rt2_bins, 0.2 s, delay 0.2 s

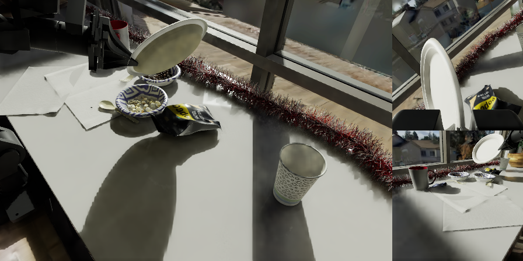R 320 -54 193, 84 -48 -25, -54 -71 -46, 5. Camera 58 -543 476, 51 53 -67, 74 -67 3

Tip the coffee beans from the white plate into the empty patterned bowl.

0 122 115 124 143 125 120 255
